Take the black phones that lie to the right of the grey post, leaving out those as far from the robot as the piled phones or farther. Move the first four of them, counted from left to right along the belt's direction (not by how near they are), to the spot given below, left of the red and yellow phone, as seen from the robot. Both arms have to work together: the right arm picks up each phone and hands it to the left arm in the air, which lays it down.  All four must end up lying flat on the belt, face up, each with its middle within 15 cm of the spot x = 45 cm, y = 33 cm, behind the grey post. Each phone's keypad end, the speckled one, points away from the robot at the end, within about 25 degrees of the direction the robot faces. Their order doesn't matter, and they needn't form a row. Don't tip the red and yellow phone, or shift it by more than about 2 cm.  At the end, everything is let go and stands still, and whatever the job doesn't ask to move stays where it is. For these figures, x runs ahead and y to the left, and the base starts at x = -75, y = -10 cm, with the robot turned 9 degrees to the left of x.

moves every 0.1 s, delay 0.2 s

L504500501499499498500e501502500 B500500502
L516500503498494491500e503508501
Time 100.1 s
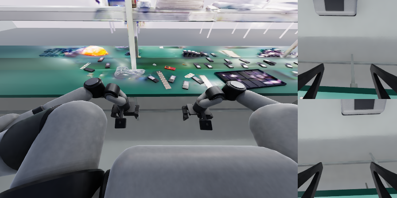C547 R566619318499600499400499503089e625560257 L477616319504600501400504499089e415560259

L532500508496488482500e506517501
L547497514493482473500e510526501
L555493522491477466500e514533502
L560487531490472460500e518538501
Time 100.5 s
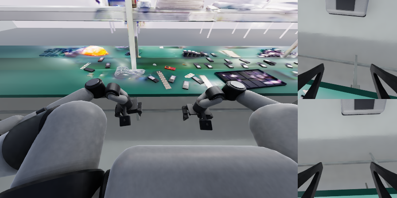C547 R566619318499600499400499503089e625560257 L485615322520598500403519488089e417564259

L558481541488468458500e522541501
L550479551487465456500e527542501
L539479559486463456500e531542501
L525486564484461459500e535541500
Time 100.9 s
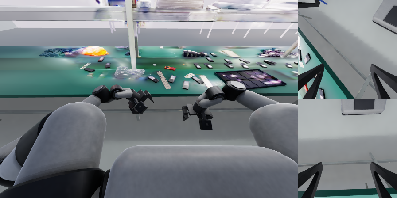C547 R566619318499600499400499503089e625560257 L507609336568573507439561449089e424578259

L514496563483461463500e537538500
L504506558482462467500e538534500
L498517550481465471500e538529500
L496526541481469476500e536524501
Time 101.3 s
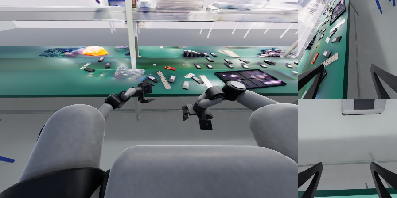C547 R566619318499600499400499503089e625560257 L514604362585534540513561422089e437593260

L497530530482474481500e533519501
L499529520484479486500e528515500
L501523512488485490500e521510500
L503515506492491494500e513506500
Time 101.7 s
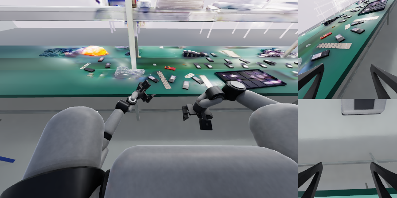C547 R566619318499600499400499503089e625560257 L511614378570523567560531426089e449602260

L502507502496496497500e506502500
L503502500
L503502499
L503502499
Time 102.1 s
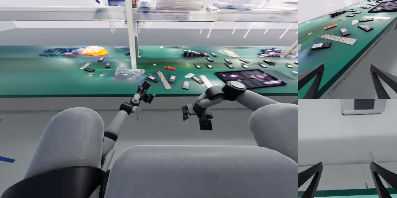C547 R566619318499600499400499503089e625560257 L511619381564524573570520432089e454605260

L503502499
L503502499
L502502499
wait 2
B505499500
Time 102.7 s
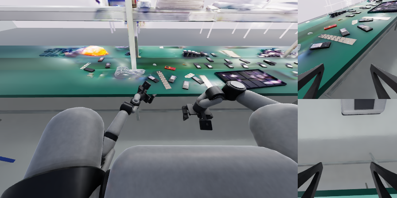C547 R566619318499600499400499503089e625560257 L511619381564524573570519432089e454605260

B510498500
B514496500
B517495500
B518494500
B518494500
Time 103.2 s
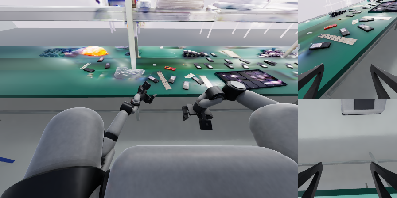C546 R561616323499600499400499503089e619557262 L506616385564525573570519432089e449601265

B519494500
B519494500
B519494501
B519494501
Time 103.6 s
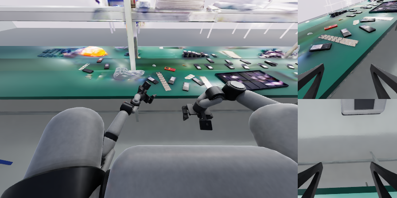C546 R566619322499600499400499503089e625561261 L511620384564525573570519431089e454605264

B518494500
B518494500
B518494500
B518494500
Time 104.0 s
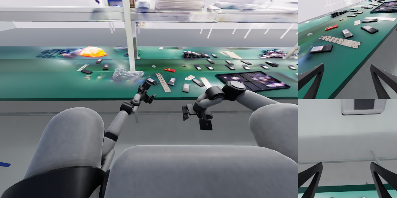C546 R560622320499600499400499502089e619563260 L505623382564525573571519432089e449608262

B518494501
B518494501
B518494500
B519494500
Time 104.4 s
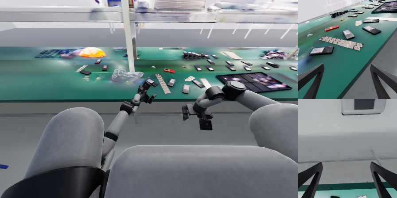C546 R561616321499600499400499503089e619558260 L506617383564525573570519431089e449602263

B519494500
B519494501
B519494501
B518494500
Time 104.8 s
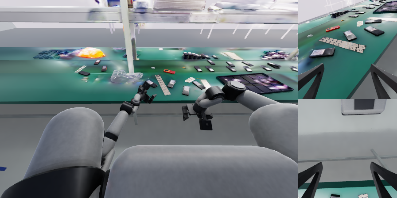C548 R564619319499600499400499503089e623560258 L509619381564525573571519432089e453605260

B518494500
B518494500
B518494501
B518494500
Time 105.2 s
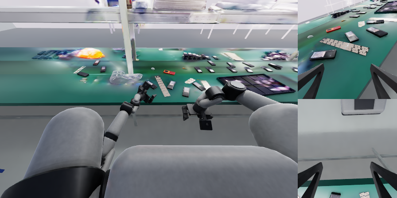C547 R561617319499600499400499502089e620559259 L506618381564525573571519432089e450603260

B518494500
B519494501
B519494501
B519494500
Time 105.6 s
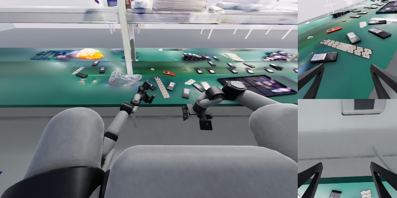C546 R564619323499600499400499503089e622561262 L509620386565525572570519431089e451605266

B519494500
B518494500
B518494500
B518494501
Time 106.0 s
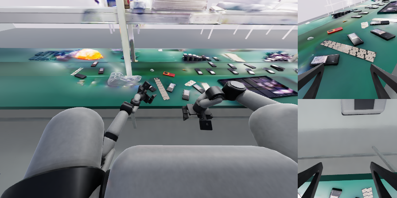C546 R561618325499600499400499504089e619559263 L507618387565525572570519431089e449604267

B518494501
B518494500
B518494500
B518494500
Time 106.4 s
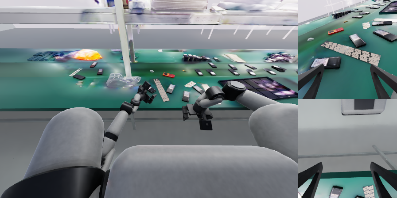C546 R565616323499600499400499502089e624557263 L510616385563525573571519432089e454601264

B519494501
B519494501
B519494500
B519494500
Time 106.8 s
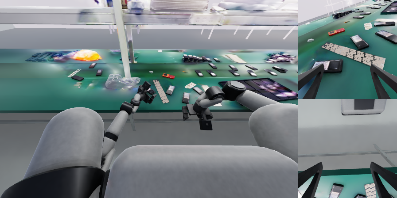C546 R560616321499600499400499502089e619557261 L505616383564525573571519432089e449602262

B518494500
B518494500
B518494501
B518494501
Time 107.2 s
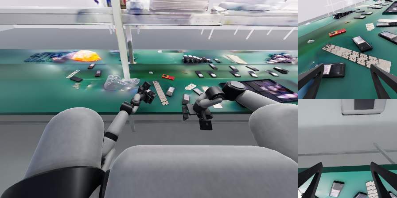C546 R561618319499600499400499504089e619559257 L507618382565525572570519431089e449603262

B518494500
B518494500
B518494500
B519494500
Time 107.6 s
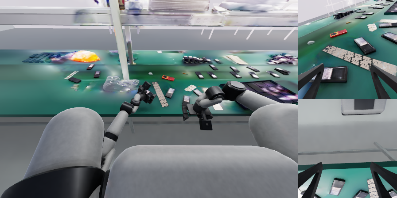C546 R556613322499600499400499503089e614555261 L502614385564525572570519431089e444599265

B519494501
B519494501
B519494500
B518494500
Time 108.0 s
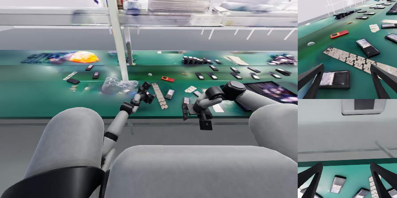C547 R560618320499600499400499503089e619559259 L506618383564525572570519431089e448603263

B518494501
B518494501
B518494500
B518494500
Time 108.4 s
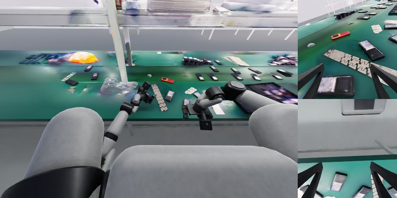C547 R563618319499600499400499504089e621559257 L509618382565525572570519431089e451604262

B518494500
B518494500
B519494501
B519494501
